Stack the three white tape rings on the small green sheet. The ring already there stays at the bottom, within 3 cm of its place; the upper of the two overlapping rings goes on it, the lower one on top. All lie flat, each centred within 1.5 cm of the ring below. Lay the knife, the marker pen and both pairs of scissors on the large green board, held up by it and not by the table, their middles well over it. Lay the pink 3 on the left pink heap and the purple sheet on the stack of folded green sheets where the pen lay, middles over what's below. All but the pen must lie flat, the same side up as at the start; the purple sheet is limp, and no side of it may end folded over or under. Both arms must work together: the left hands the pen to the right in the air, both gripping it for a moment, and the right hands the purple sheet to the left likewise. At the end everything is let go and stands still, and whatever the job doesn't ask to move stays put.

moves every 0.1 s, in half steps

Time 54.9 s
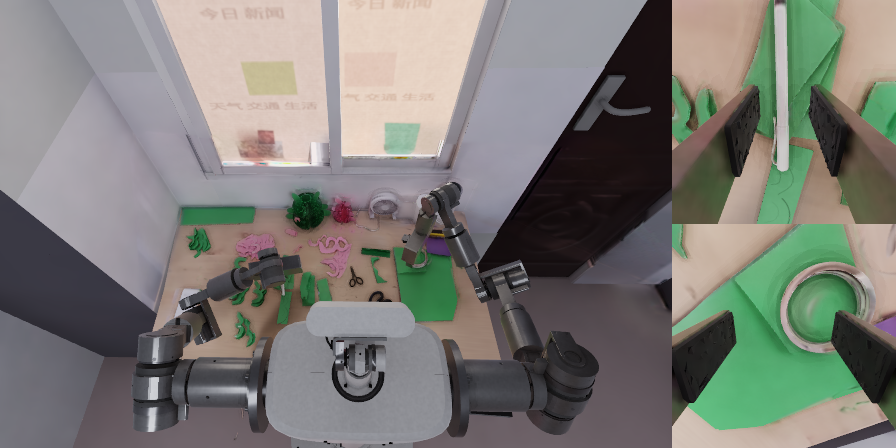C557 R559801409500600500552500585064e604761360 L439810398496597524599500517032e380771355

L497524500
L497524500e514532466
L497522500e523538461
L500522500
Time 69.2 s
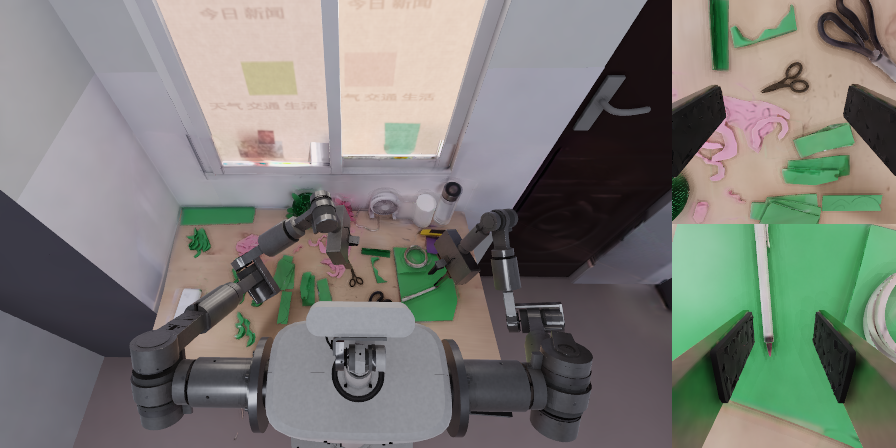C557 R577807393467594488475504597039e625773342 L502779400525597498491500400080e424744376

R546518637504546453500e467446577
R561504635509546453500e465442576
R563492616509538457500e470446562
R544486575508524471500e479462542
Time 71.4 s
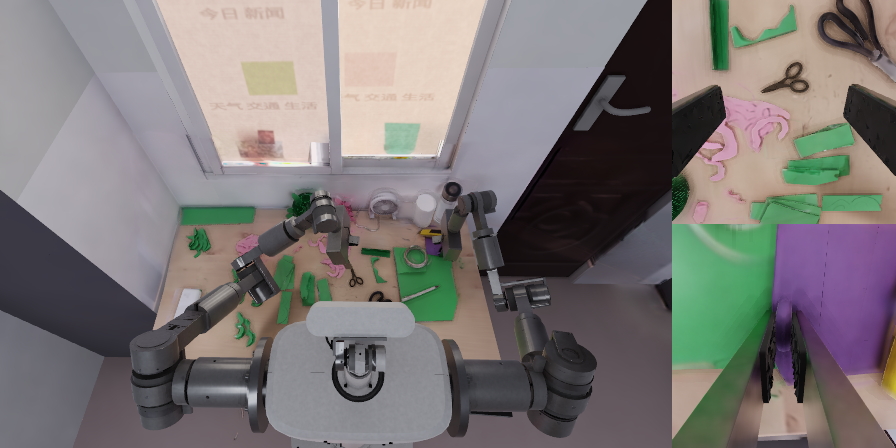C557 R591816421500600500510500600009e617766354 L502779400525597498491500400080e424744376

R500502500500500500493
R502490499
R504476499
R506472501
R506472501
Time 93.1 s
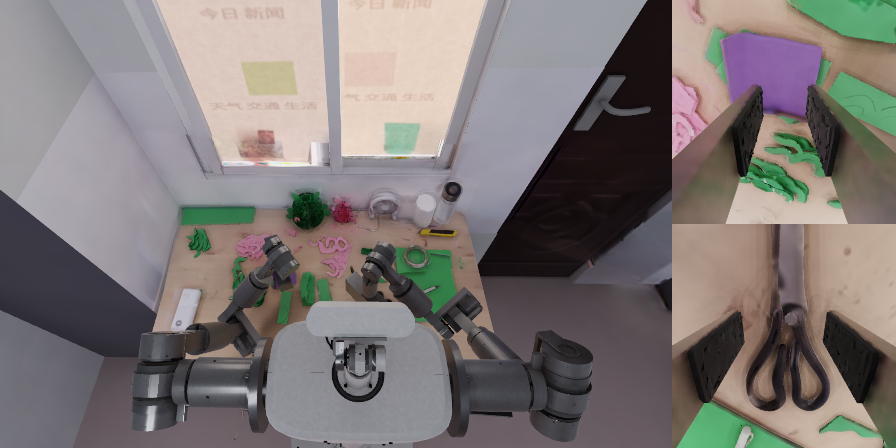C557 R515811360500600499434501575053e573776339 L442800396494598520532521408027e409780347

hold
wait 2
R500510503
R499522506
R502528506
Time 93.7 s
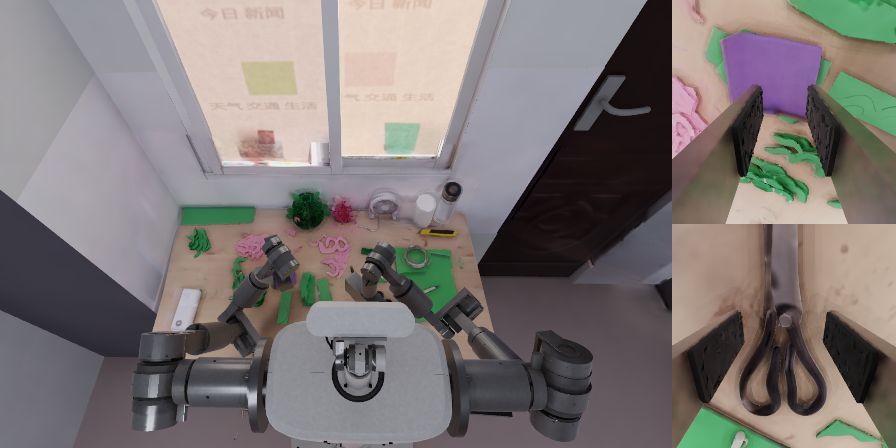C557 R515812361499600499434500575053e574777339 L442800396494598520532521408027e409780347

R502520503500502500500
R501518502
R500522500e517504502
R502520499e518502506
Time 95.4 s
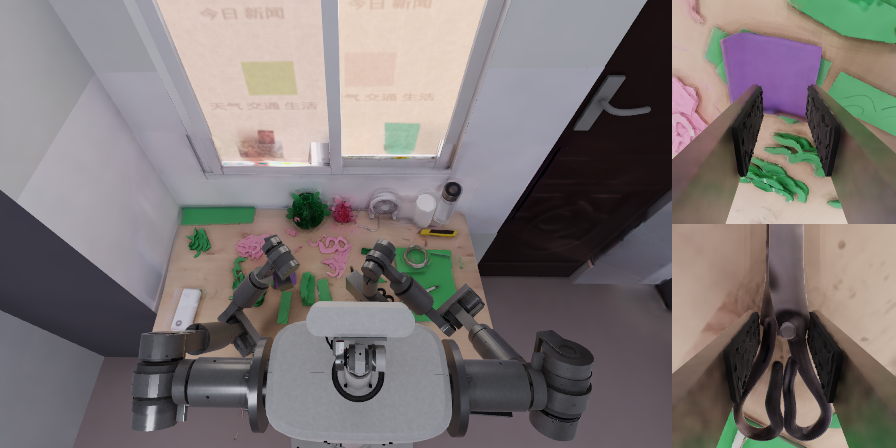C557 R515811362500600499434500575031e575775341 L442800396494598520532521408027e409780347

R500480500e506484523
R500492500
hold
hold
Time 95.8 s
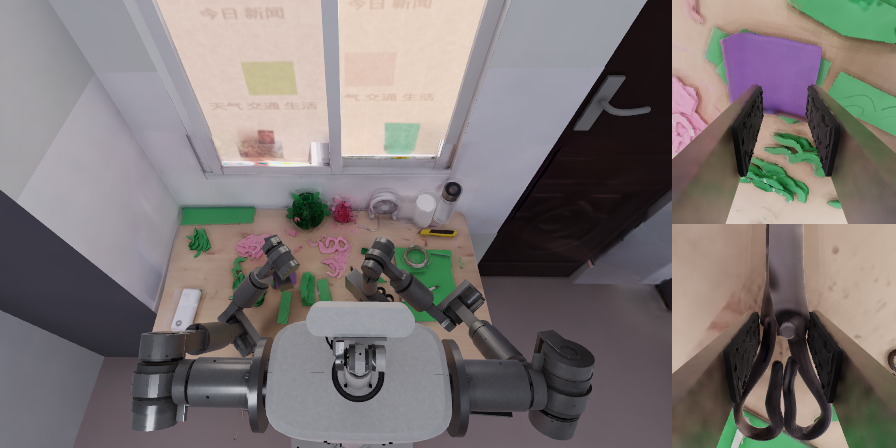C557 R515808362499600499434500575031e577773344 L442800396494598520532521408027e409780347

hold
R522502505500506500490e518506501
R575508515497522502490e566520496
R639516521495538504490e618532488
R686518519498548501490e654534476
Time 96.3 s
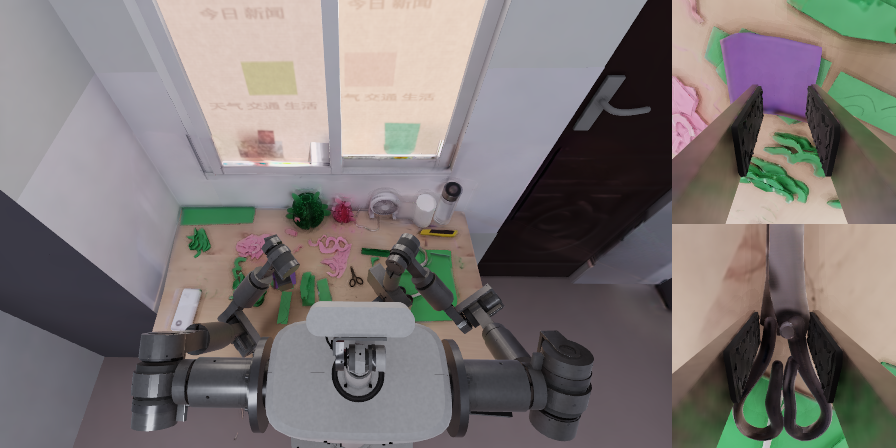C557 R535809365497600499451500587031e592777343 L442800396494598520532521408027e409780347

R700514511500548497490e661526465
R676506501502540496490e638514462
R614502497502526496490e590506472
R546502497500510497490e534500488
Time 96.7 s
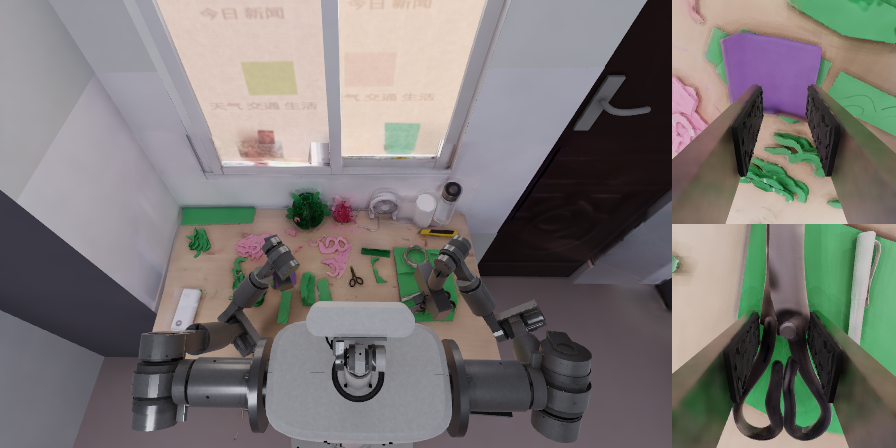C557 R565811366500600500473500596031e616780337 L442800396494598520532521408027e409780347

R509500498
hold
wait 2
R500512500
R500524500
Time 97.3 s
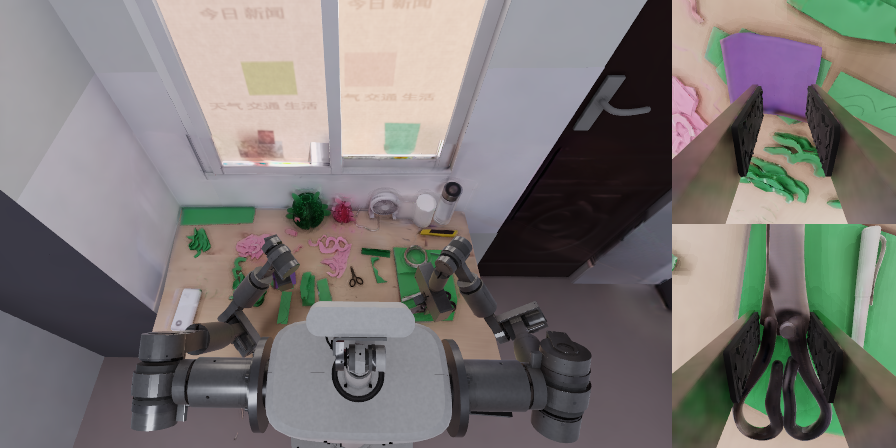C557 R566812365499600500474500597031e617781336 L442800396494598520532521408027e409780347

R500528500
R500516500
R502510499
R500512500e516496500
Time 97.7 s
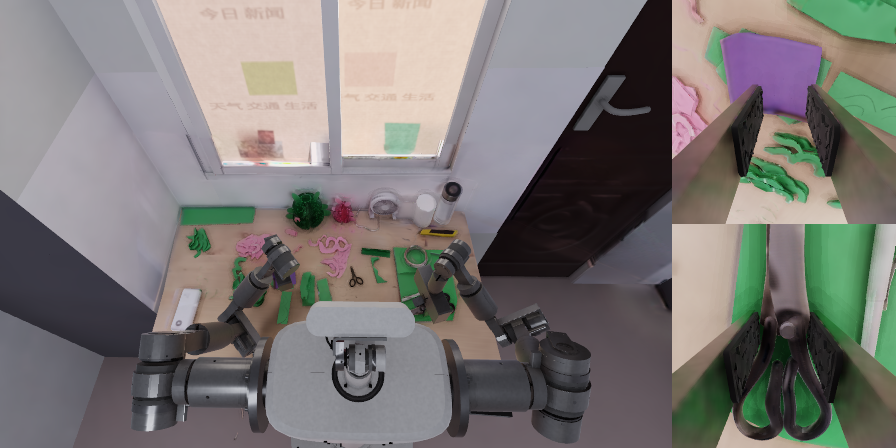C557 R566816365500600500474500596031e619782334 L442800396494598520532521408027e409780347

R500508500500500500515e512496503
R502502499500500500515
R500500500500500500508
hold
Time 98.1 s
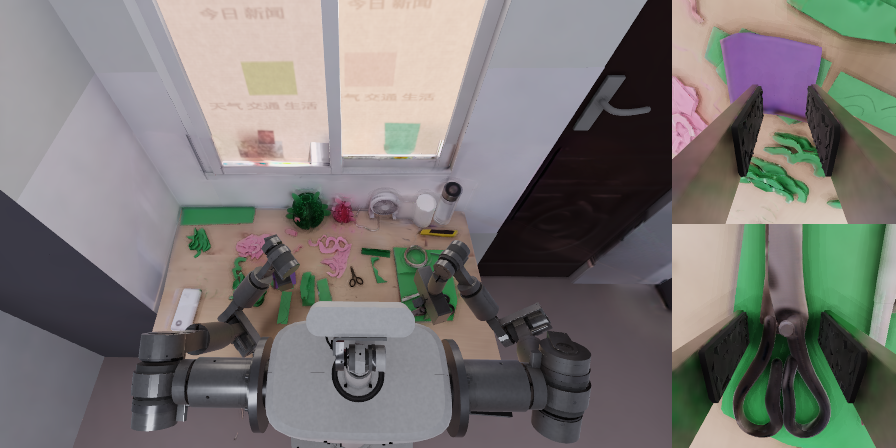C557 R566817365499600500474500596046e620781334 L442800396494598520532521408027e409780347

hold
hold
R500488500
R500476500
R500474500
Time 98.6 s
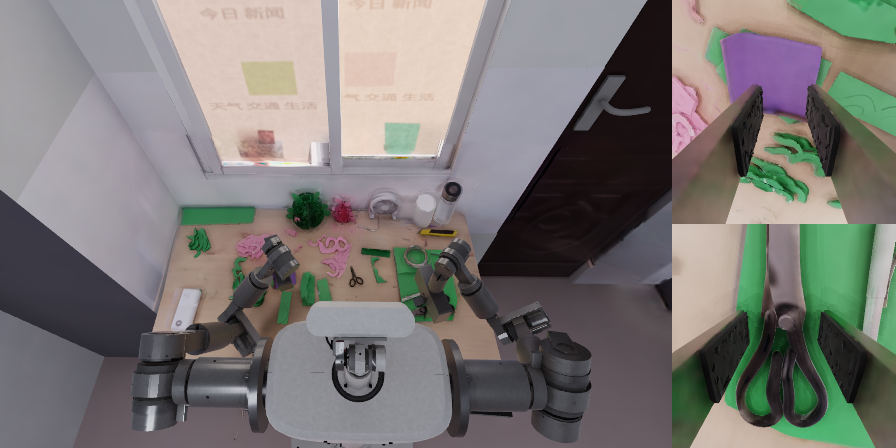C557 R566815365500600500474500597046e620781335 L442800396494598520532521408027e409780347

R500476500
R501476502
R498474501e503482526
R498472501e505480529
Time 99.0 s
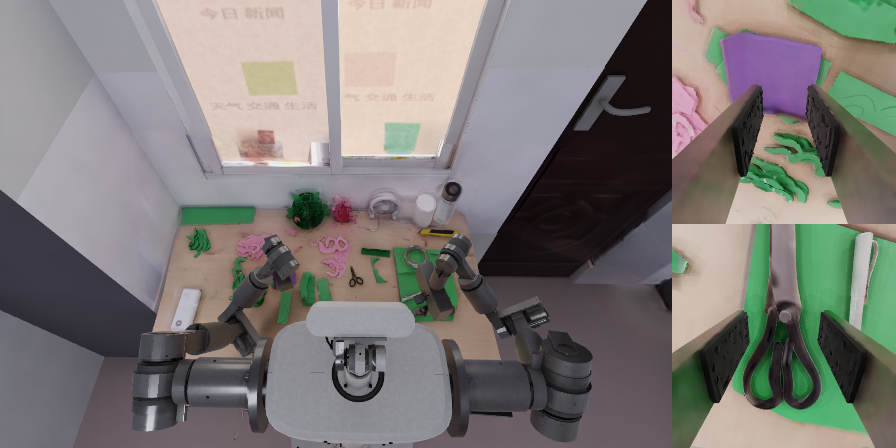C557 R565808365499600500474500597046e619778339 L442800396494598520532521408027e409780347

R500472500
R500484500
R500496500
Re507494505
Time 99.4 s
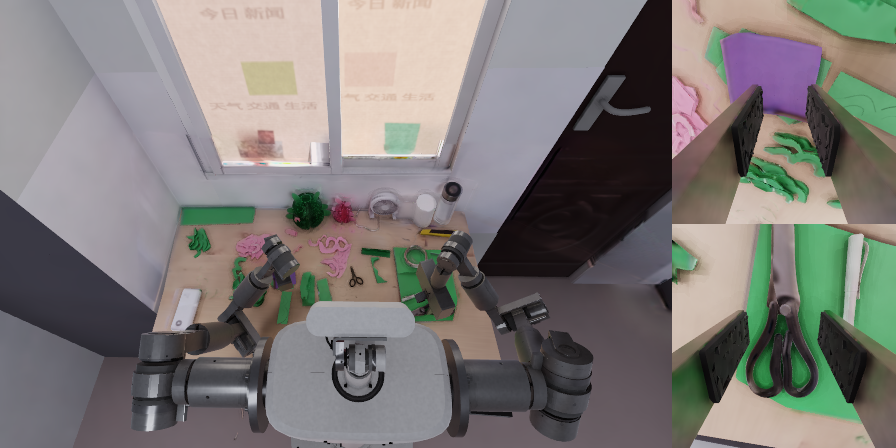C557 R566806365500600500474500597046e618776342 L442800396494598520532521408027e409780347

Re507494505
hold
hold
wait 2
R499500506e502498503
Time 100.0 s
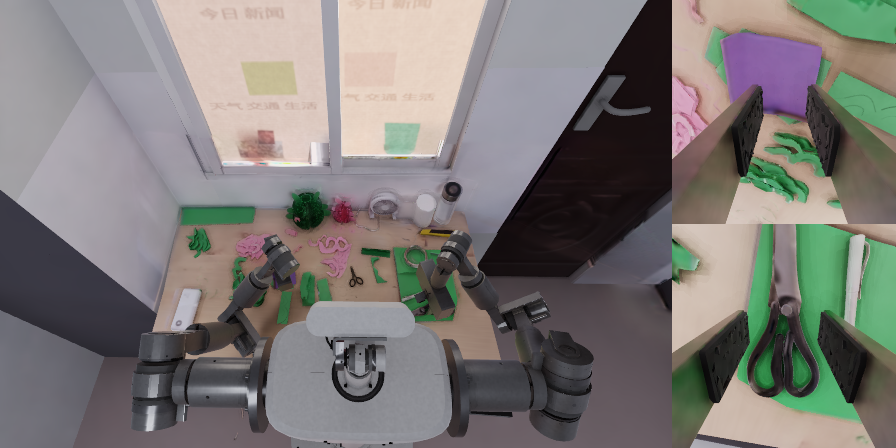C557 R566805365500600500474500597046e619776342 L442800396494598520532521408027e409780347

R501500517498500501500e505494506
R504500535497502505500e509490508
R508500552493504508500e514488512
R512500567493506511500e515482516
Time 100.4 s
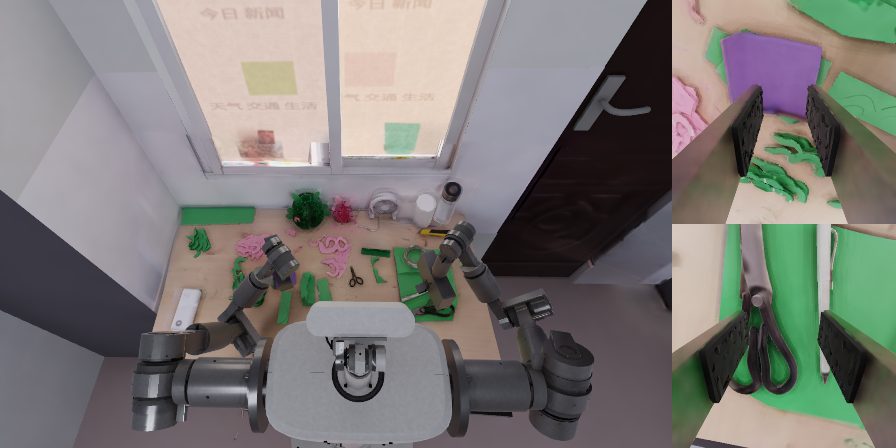C557 R567806372496600497475502597046e621774344 L442800396494598520532521408027e409780347

R517498580493508513500e519480518
R523498591492508516500e522476521
R531498601495510519500e524472521
R540498606498512520500e526470520
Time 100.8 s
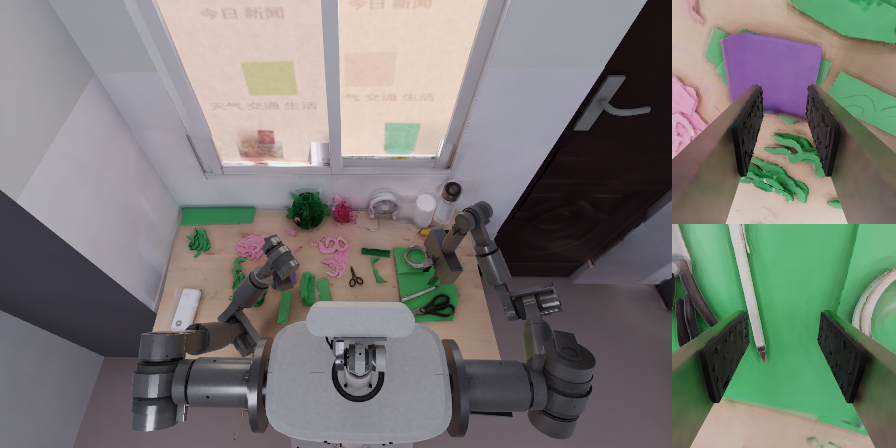C557 R572805394482598492481504598046e626768349 L442800396494598520532521408027e409780347

R548498610499512521500e526468523
R555496609500512523500e526466523
R564496607502514522500e527464522
R568498599503514520500e528466519
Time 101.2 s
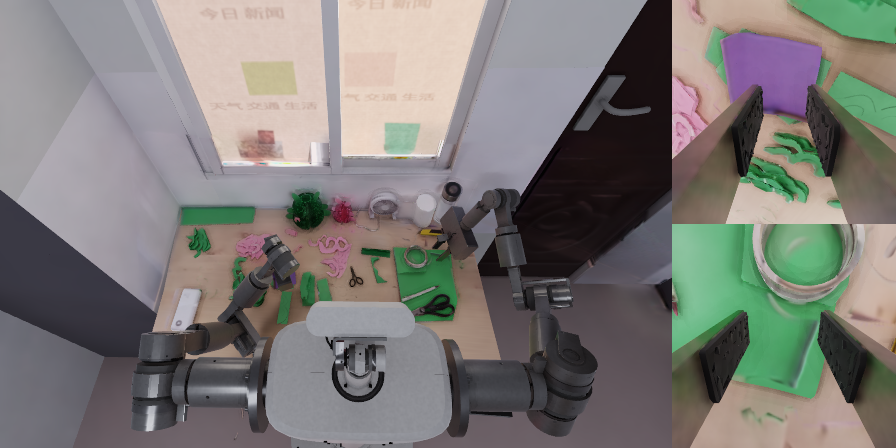C557 R583805415467594494488502599046e631762353 L442800396494598520532521408027e409780347

R572500591506516521500e525468516
R570500582508516519500e526470513
R567500569508514517500e523470513
R563502560508512514500e520472512
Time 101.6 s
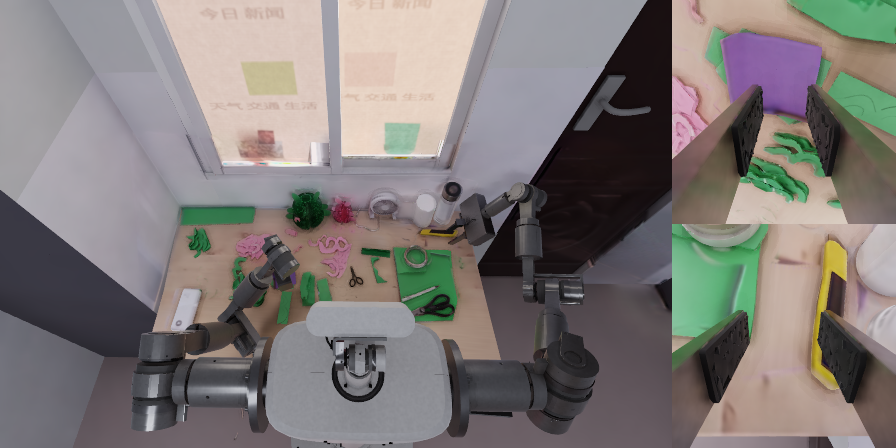C557 R599806434453588504499495600046e636755356 L442800396494598520532521408027e409780347

R556504548506510511500e516476510
R546502535505510509500e513480507
R533500525503508508500e511486504
R518500514e505492503
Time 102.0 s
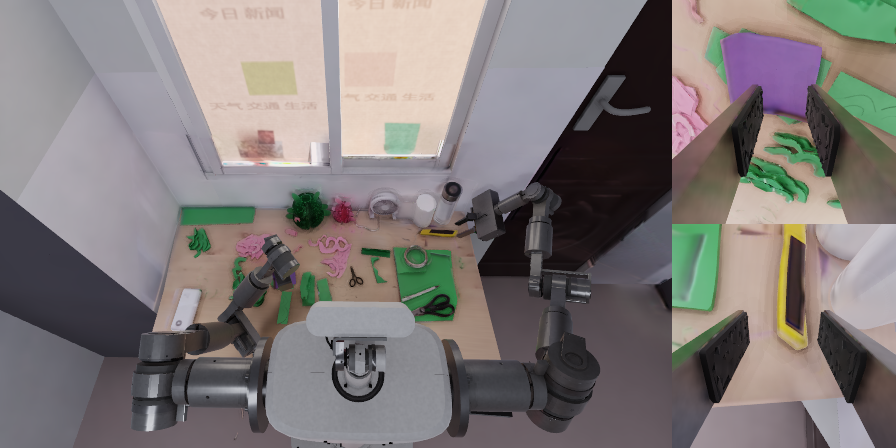C557 R608807441448585510506492600046e639751357 L442800396494598520532521408027e409780347

R507500505e503496500
hold
hold
hold
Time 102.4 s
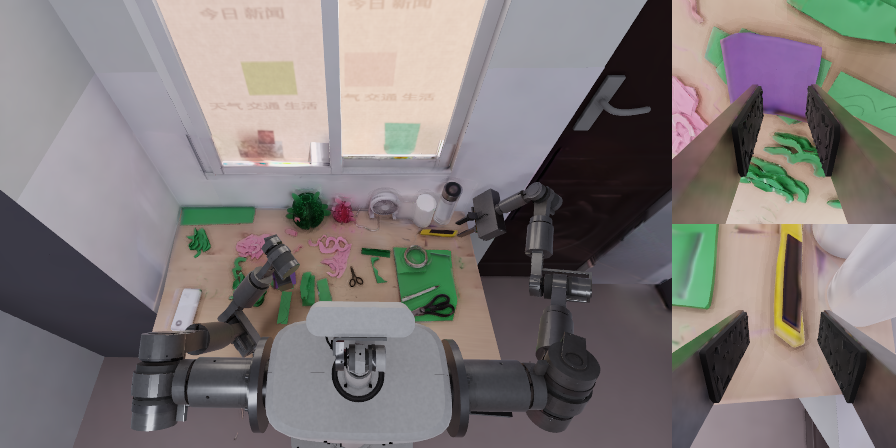C557 R608807441447584510506492599046e639751358 L442800396494598520532521408027e409780347

hold
R494508505
R486518508
R483520508500502500500
R483520508
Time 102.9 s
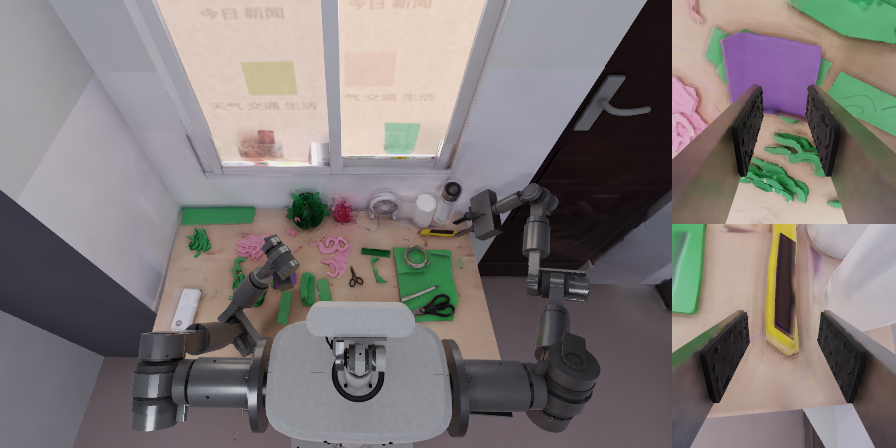C557 R606809443447584511507491599046e638751358 L442800396494598520532521408027e409780347

R483522508
R489516506
R490516503
R487520503
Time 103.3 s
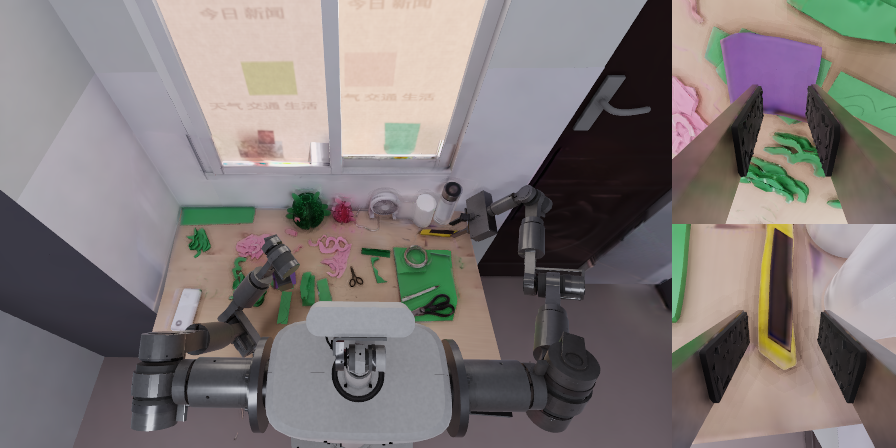C557 R603813445447584511507491599046e635752359 L442800396494598520532521408027e409780347

R486522501
R492514499e486512496
R497506500500502500460
R498500501500502500460
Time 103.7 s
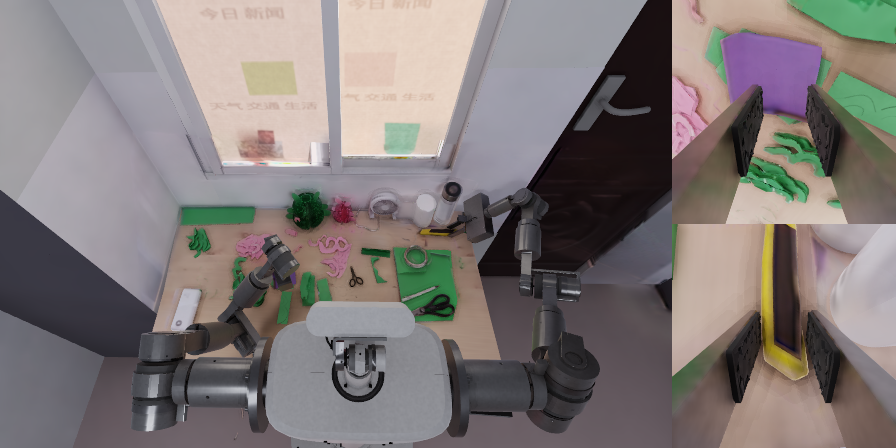C557 R602816445447584512508491599029e633753359 L442800396494598520532521408027e409780347

R500500500500500500472
R500500500500500500473
R500500500500500500473
R500488497
R501478494
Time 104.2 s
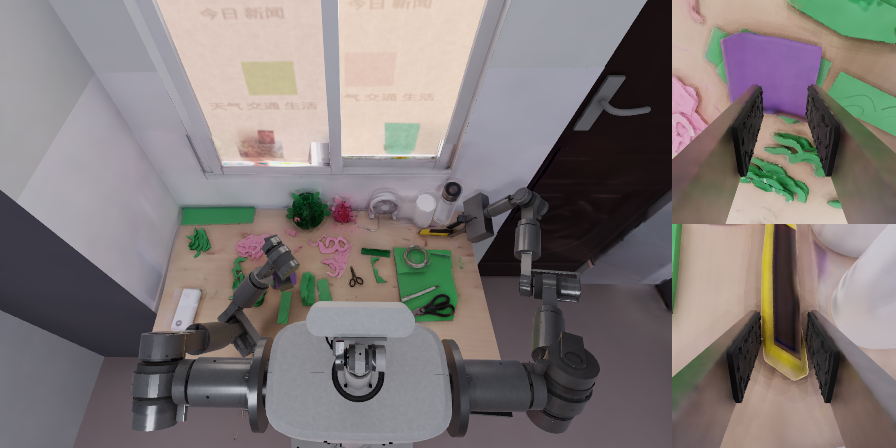C557 R602815445448584512508491599029e633753359 L442800396494598520532521408027e409780347

R502474493
R502474493
R503474495
R503472495
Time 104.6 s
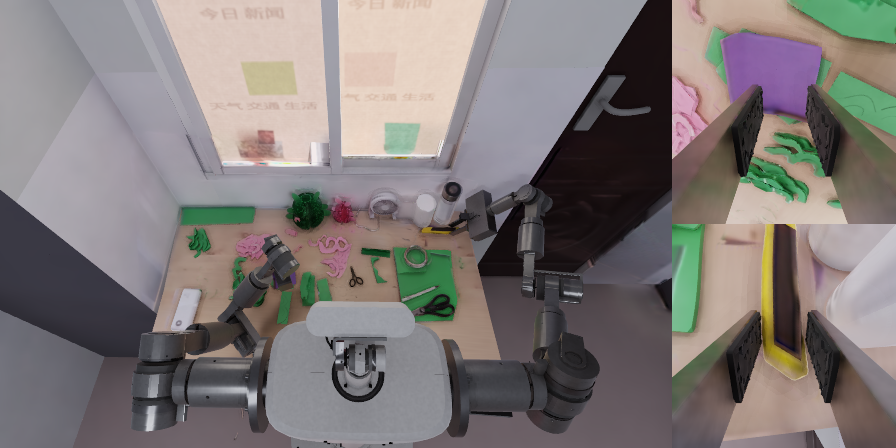C557 R602809443448584512508491599029e635753358 L442800396494598520532521408027e409780347

R502472496
R502474496
R500486497
Re492504499
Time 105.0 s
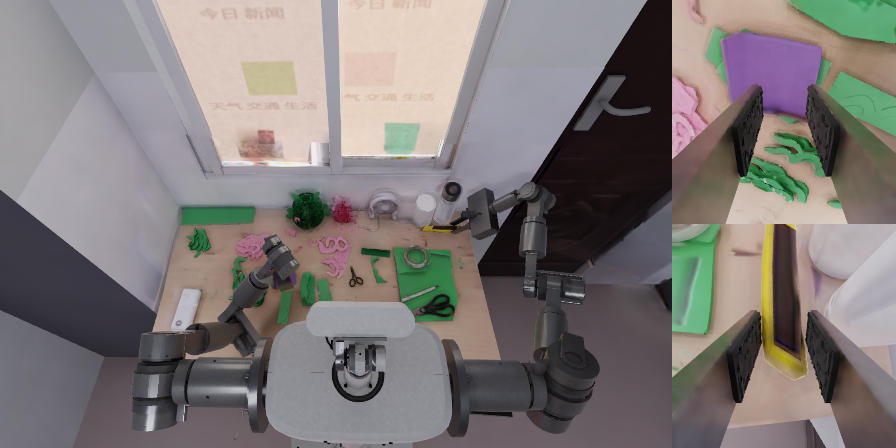C557 R603805442448584512508491599029e635753358 L442800396494598520532521408027e409780347

hold
hold
hold
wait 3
R499500496e502506496
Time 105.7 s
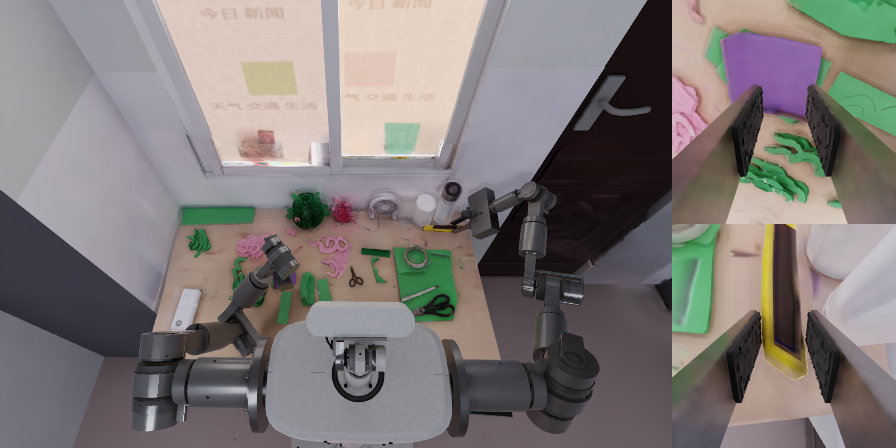C557 R603805442448584512508491599029e635753358 L442800396494598520532521408027e409780347

R495500484e503518485
R488500469501500502490e505532471
R483502452e509544457
R476504435e512554445
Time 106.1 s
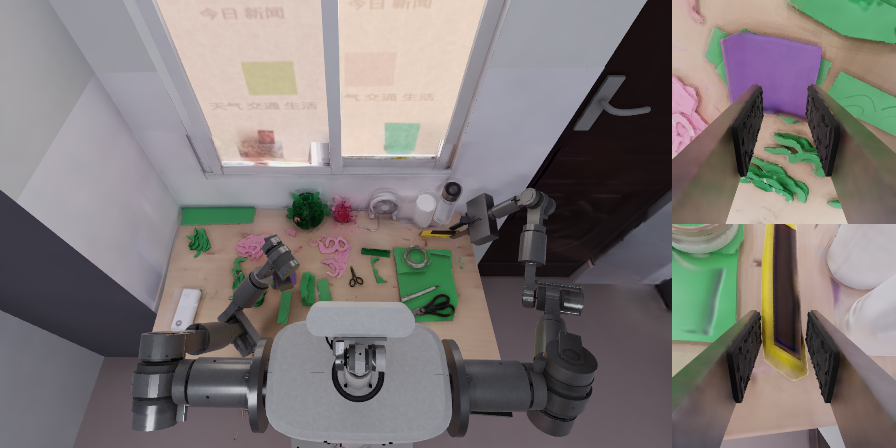C557 R599804434447584513508490599029e636761351 L442800396494598520532521408027e409780347

R473504420501498502490e512556435
R473504407e513558429
R472504397498498501490e513552426
R472506393497496500490e512546427
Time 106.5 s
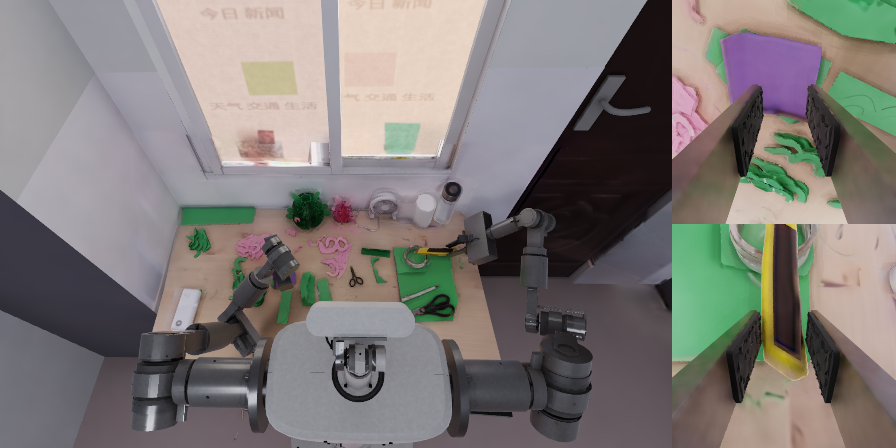C557 R593804414446583512506490599029e639772336 L442800396494598520532521408027e409780347

R474504399499494498490e509538434
R478504410499494498490e508530443
R483504430e508522455
R489502457e505512473
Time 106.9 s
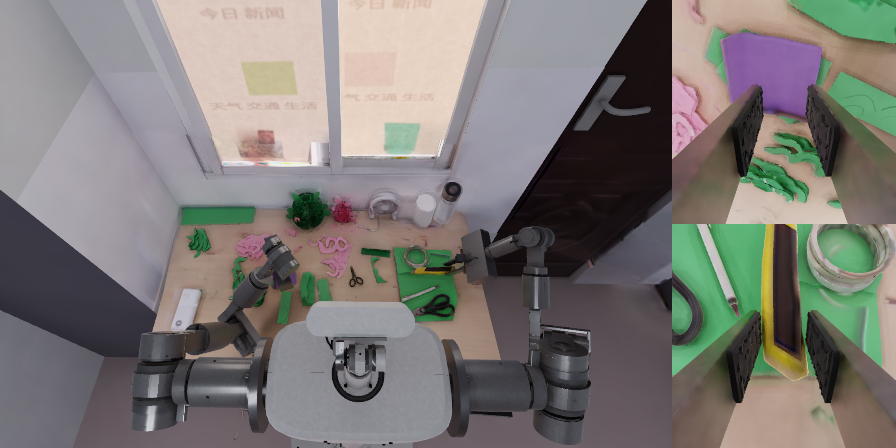C557 R589804398446584510503490599029e640778325 L442800396494598520532521408027e409780347

R498500484e501504492
hold
hold
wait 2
R500512500
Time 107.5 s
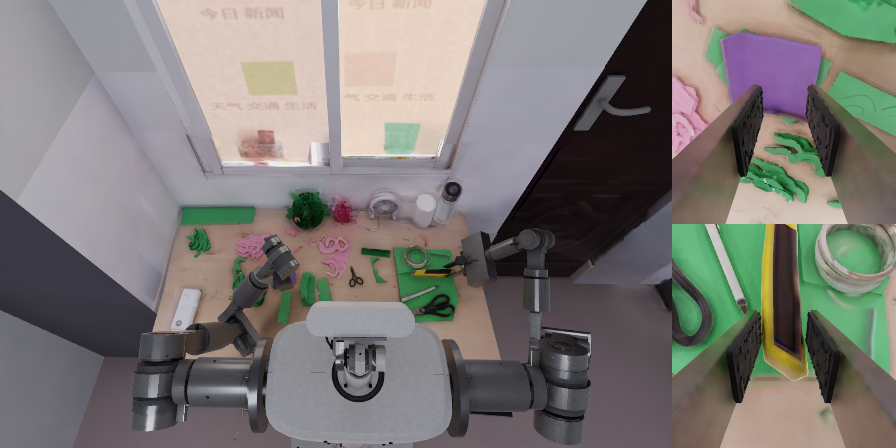C557 R588805396446584510503491600029e641778324 L442800396494598520532521408027e409780347

R500524500
R500528500
R500528500
R500528500
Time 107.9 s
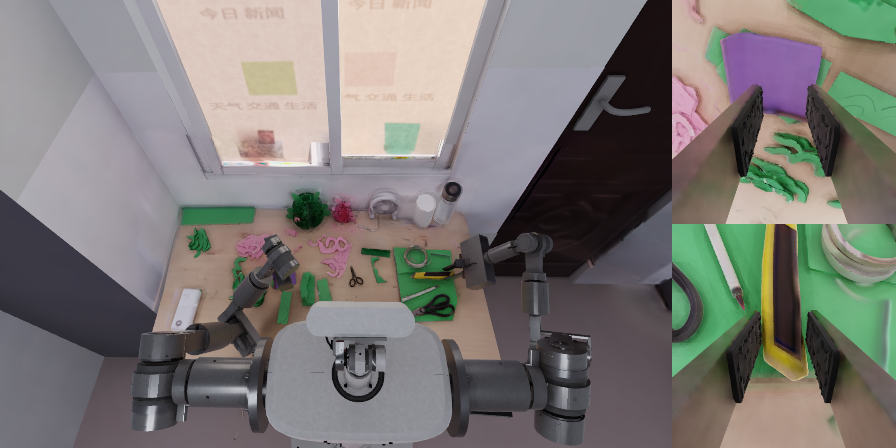C557 R589810396447584510503491600029e640780321 L442800396494598520532521408027e409780347

R500522500
R499516498
R499514498
R500508500499498498514
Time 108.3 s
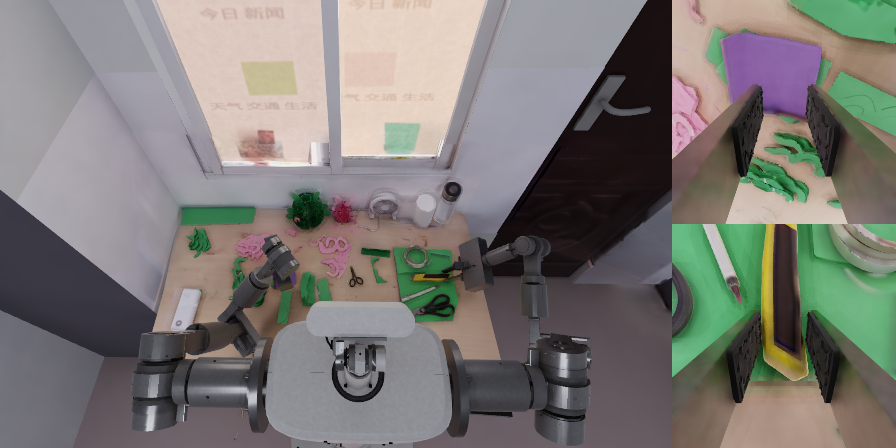C557 R589814396447584509503491600031e640781320 L442800396494598520532521408027e409780347

R500502500499498498510
R500500500500500500505
hold
hold
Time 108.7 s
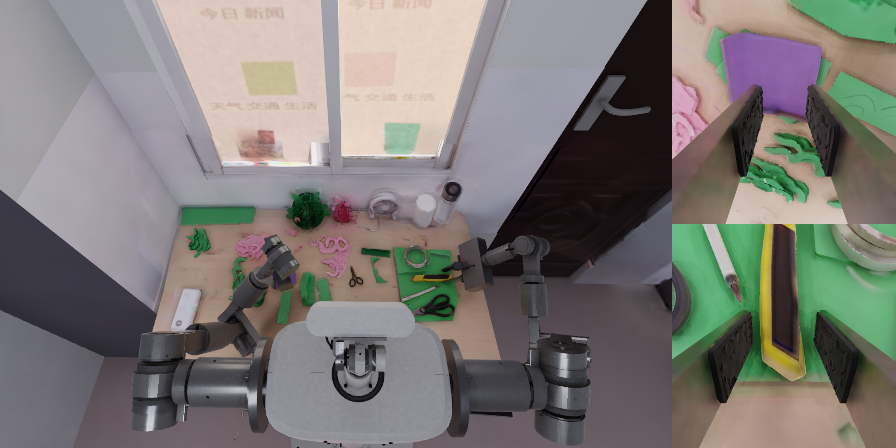C557 R589814396447584509503491600040e640780320 L442800396494598520532521408027e409780347

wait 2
R500488500
R500476500
R500472500
R500476500
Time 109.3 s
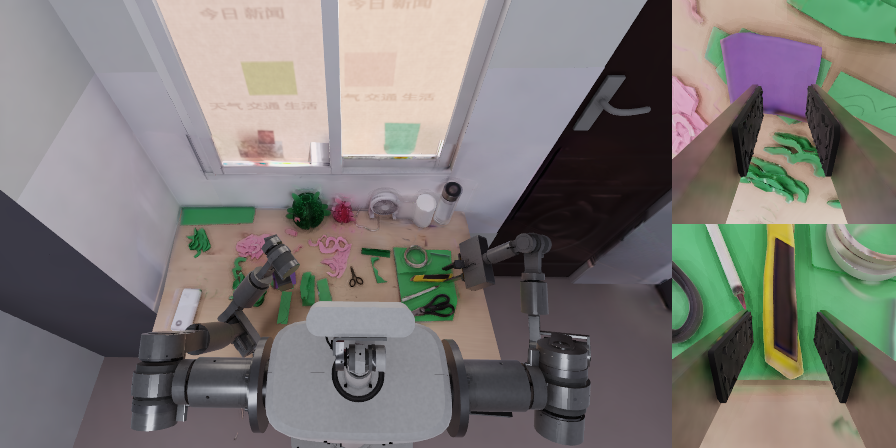C557 R588810395447584509503492600040e640780322 L442800396494598520532521408027e409780347

R500476500500500500489
R500474500500500500489
R501472502500500500495
R501472502
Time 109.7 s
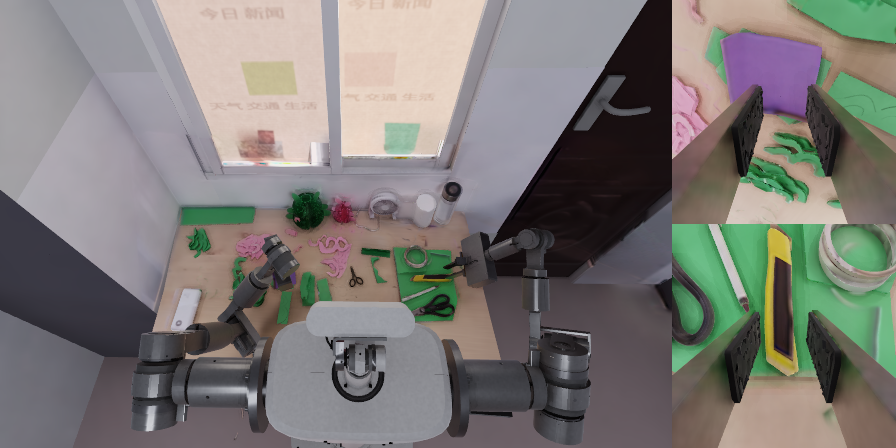C557 R588805395447584508503492600030e640778324 L442800396494598520532521408027e409780347

R500484500
R498496501
hold
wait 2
R493496501499504498500e495500504
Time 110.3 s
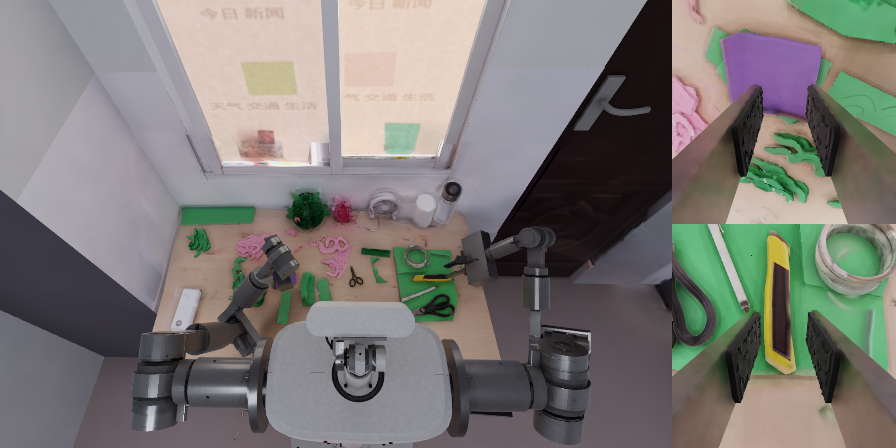C557 R588803396447584509503491600030e640778325 L442800396494598520532521408027e409780347

R474488503496510495500e481502515
R454480506492516493500e465502527
R445472508492522493500e456500535
R449472507495520494500e461500531
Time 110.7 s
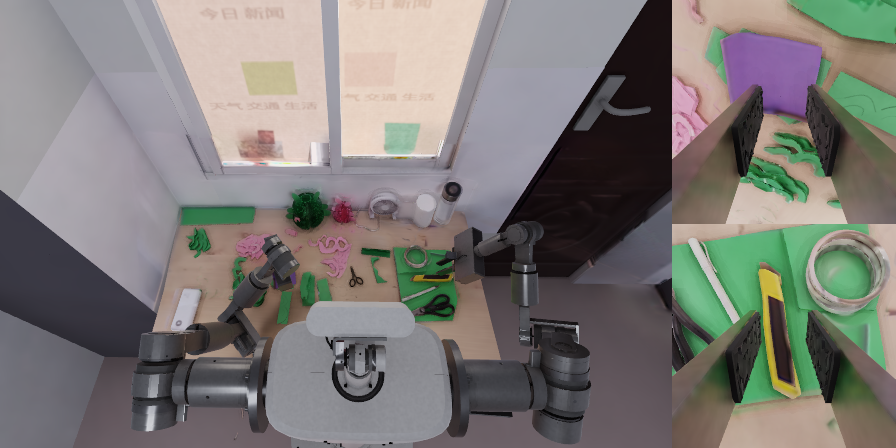C557 R579798397453587511517497598029e634778330 L442800396494598520532521408027e409780347

R465482504499512496500e473498521
R486492501e489500509
hold
hold
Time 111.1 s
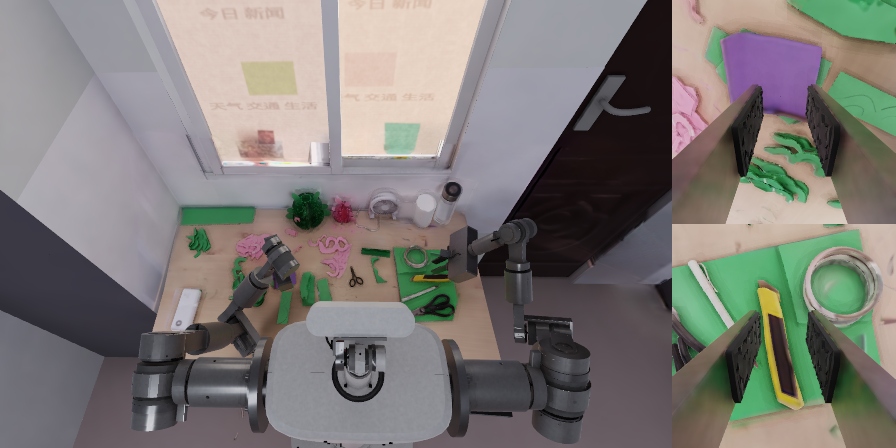C557 R576797397454588513521496598029e630778333 L442800396494598520532521408027e409780347

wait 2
R497502502497502500500e495500504
R483504508493506501500e486498511
R464510513490512503500e472498519
R446514519484518502500e459498525
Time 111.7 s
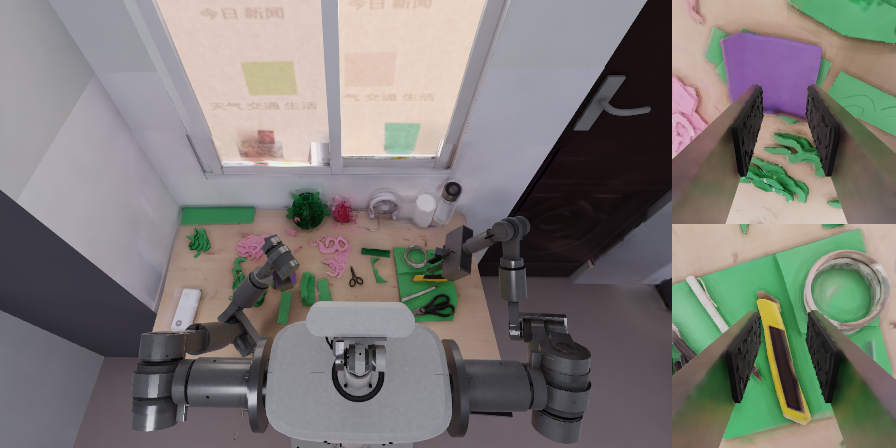C557 R571798399455589510528504596029e626777336 L442800396494598520532521408027e409780347

R430516522480522500500e446494535
R416518523477524500500e434490539
R405520521475526497500e424486542
R398520519474530493500e417482543
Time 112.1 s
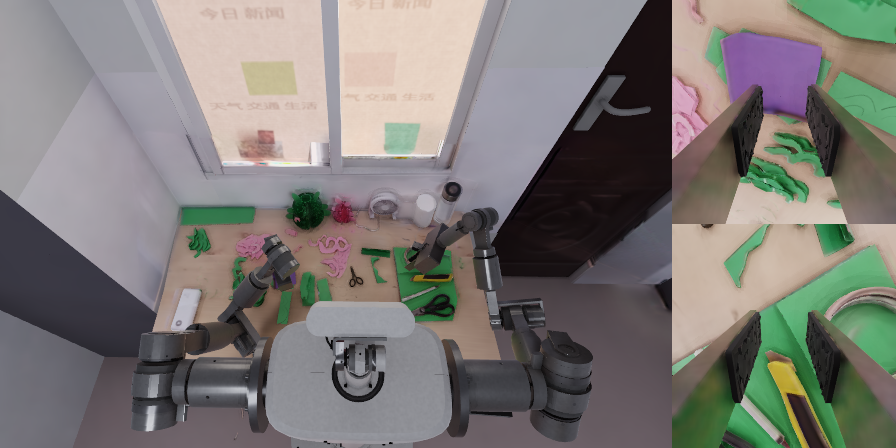C557 R553803403457590502547520586029e612775344 L442800396494598520532521408027e409780347

R393520516474532490500e411476542
R392520511477532487500e408472539
R394518507479532483500e404466537
R400516502481532479500e405462534
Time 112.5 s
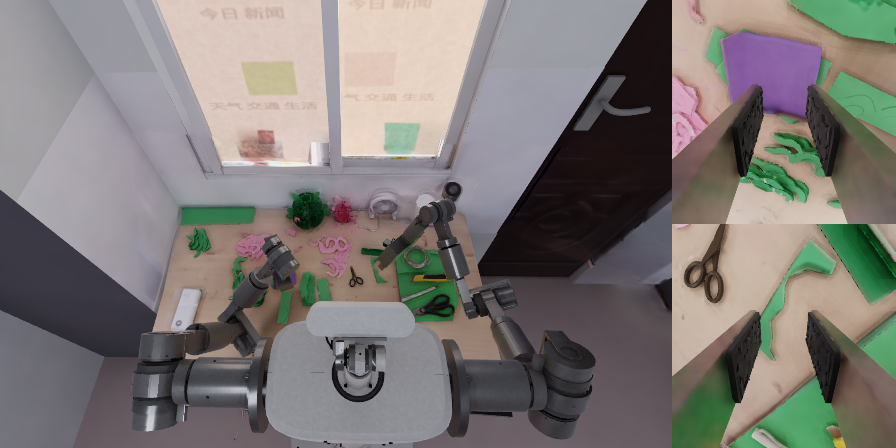C557 R530808405468595495570527565029e593769352 L442800396494598520532521408027e409780347

R405514499486532476500e408460529
R414510497491530476500e410458522
R426508497496528475500e417460514
R438506495499528476500e425460511
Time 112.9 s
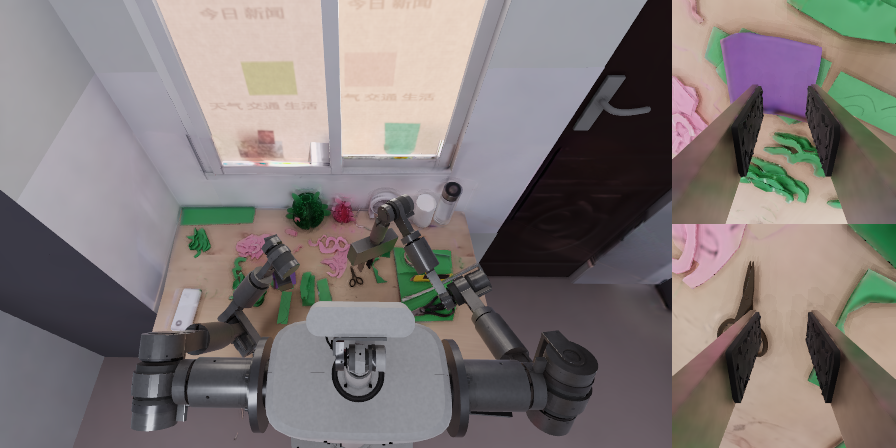C557 R514811405485599494588516544029e574761356 L442800396494598520532521408027e409780347

R445502495503524478500e432464505
R459502497504520482500e443470502
R469500496504516486500e456476499
R479498499504512489500e469482499
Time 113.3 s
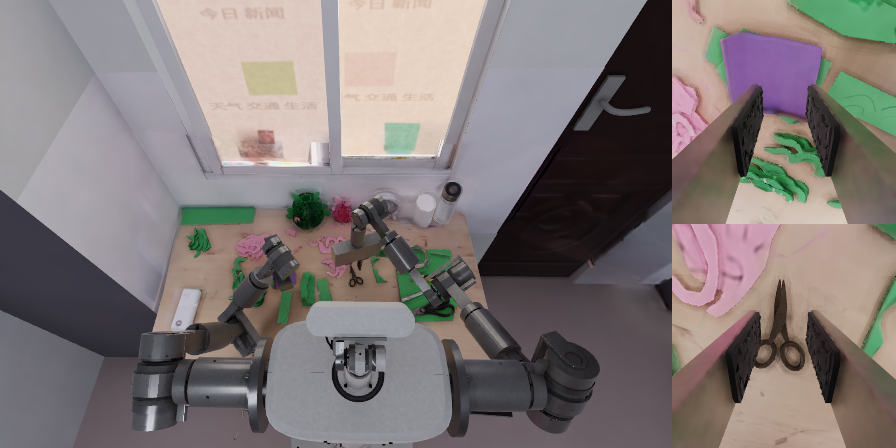C557 R506811404497600498595503530029e564755357 L442800396494598520532521408027e409780347

R487498500502508493500e480488500
R494498499e493496501
hold
hold
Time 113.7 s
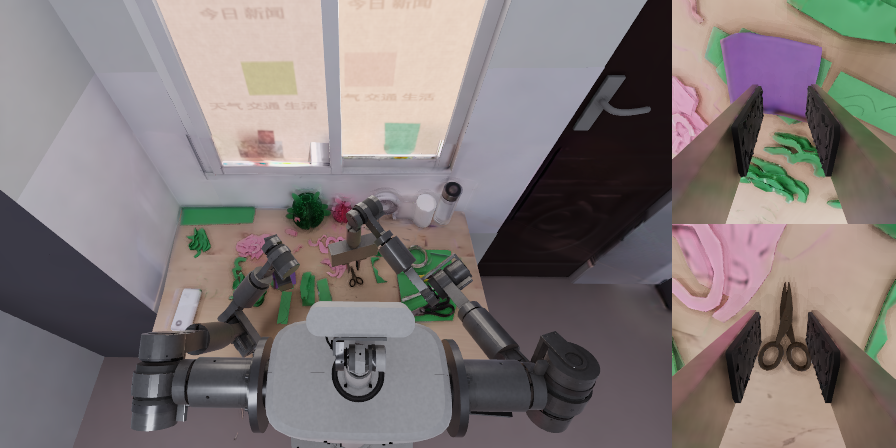C557 R505811404499600499596501528029e561754357 L442800396494598520532521408027e409780347

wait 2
R500512500
R501524502
R502528503
R503526500
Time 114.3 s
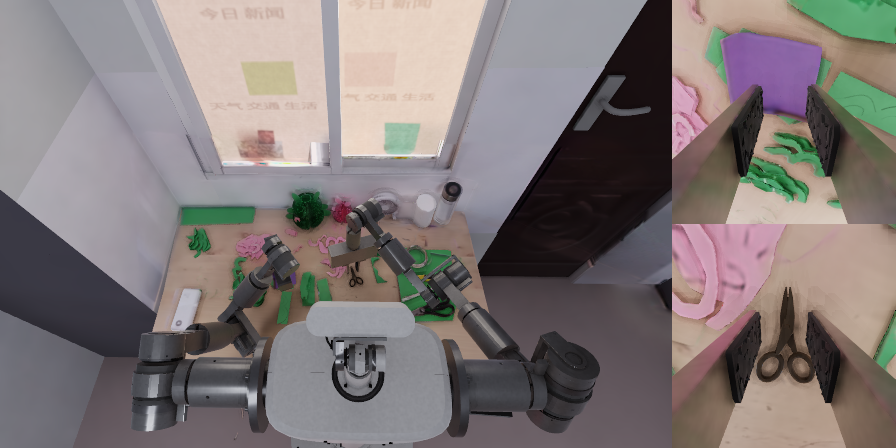C557 R504815405499600499596501528029e561755356 L442800396494598520532521408027e409780347

R502522499
R500522500
R500514500
R500504500500500500471
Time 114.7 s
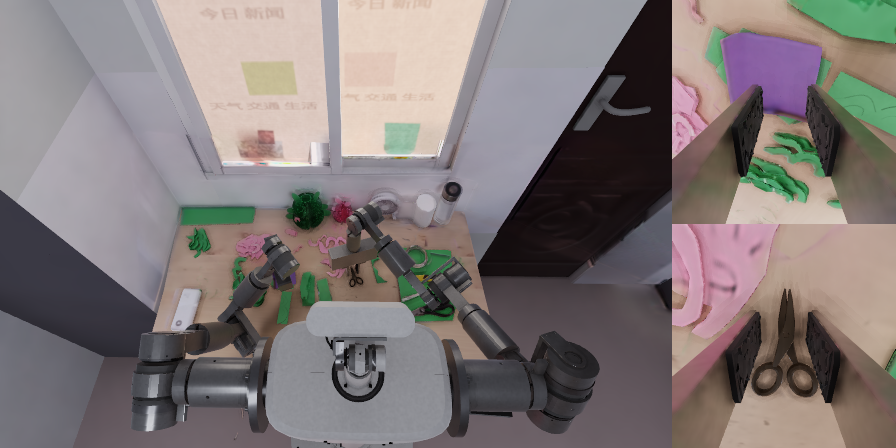C557 R504818405499600499596501528029e562756355 L442800396494598520532521408027e409780347

R500500500502500499471
R500500500500500500491
R500500500500500500491
R500500500500500500491
R500488500
